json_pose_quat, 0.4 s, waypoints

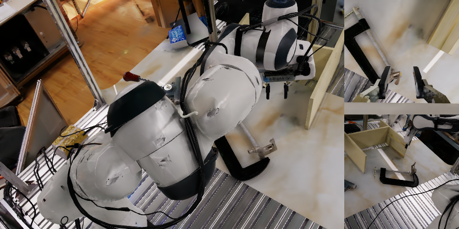R 571 -207 214, 0 0 -100, 54 -84 0, 40. Camera -80 -531 992, 40 54 -74, 63 -75 -20
{"arm": {"position": [0.571, -0.207, 0.214], "rotation": [0.002, -0.959, -0.283, -0.001], "gripper": 0.040}}

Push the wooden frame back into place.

{"arm": {"position": [0.658, -0.271, 0.231], "rotation": [-0.005, -0.997, -0.080, 0.004], "gripper": 0.043}}
